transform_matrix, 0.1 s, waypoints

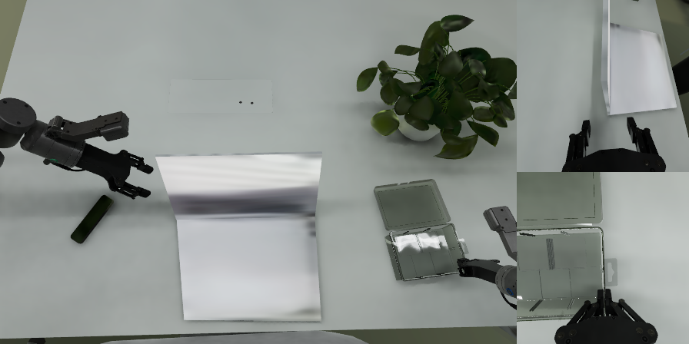R 244 -490 35, 32 5 -95, 14 -99 0, 2. L 393 226 160, -13 -71 -69, -96 -9 28, 54. Camera 147 3 858, 36 -2 -93, 0 -100 2
right matrix: 0.937 0.144 0.319 0.244 0.136 -0.990 0.048 -0.490 0.322 -0.001 -0.947 0.035; gripper: 0.002
left matrix: 0.259 -0.957 -0.133 0.393 -0.694 -0.089 -0.715 0.226 0.672 0.277 -0.687 0.160; gripper: 0.054

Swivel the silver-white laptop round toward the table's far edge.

right matrix: 0.936 0.160 0.314 0.243 0.151 -0.987 0.052 -0.490 0.318 -0.001 -0.948 0.034; gripper: 0.000
left matrix: 0.235 -0.959 -0.158 0.396 -0.697 -0.053 -0.715 0.220 0.678 0.278 -0.681 0.163; gripper: 0.055
